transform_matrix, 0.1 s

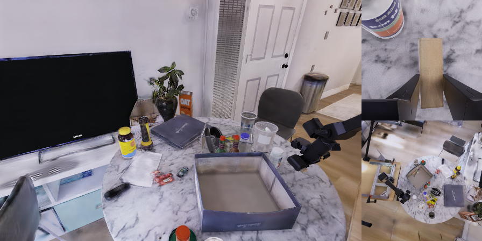R 275 -216 47, 29 -18 -94, -34 -94 7, 22. Camera 181 588 599, 66 -59 -46, -67 -74 -1
matrix: 0.893 -0.342 0.292 0.275 -0.300 -0.937 -0.178 -0.216 0.334 0.071 -0.940 0.047; gripper: 0.022

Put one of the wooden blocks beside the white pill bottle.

matrix: 0.891 -0.342 0.298 0.275 -0.300 -0.937 -0.177 -0.217 0.340 0.068 -0.938 0.041; gripper: 0.000
